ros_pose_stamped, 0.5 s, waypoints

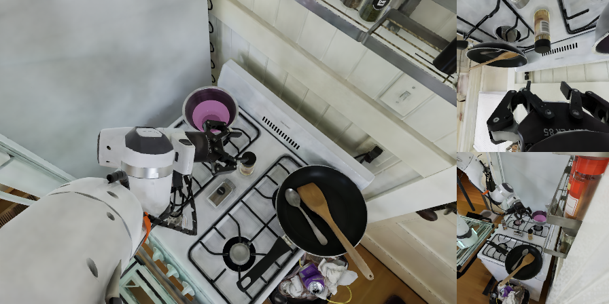R 495 215 199, 74 -48 -46, 55 83 3, 68. Camera 258 48 879, 28 25 -93, 70 -72 1
pose: {position: {x: 0.4955, y: 0.2154, z: 0.1988}, orientation: {x: 0.254, y: 0.817, z: -0.139, w: 0.499}}
gripper: {position: 0.0676}

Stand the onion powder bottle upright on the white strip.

pose: {position: {x: 0.4907, y: 0.2148, z: 0.2023}, orientation: {x: 0.253, y: 0.813, z: -0.151, w: 0.502}}
gripper: {position: 0.0674}
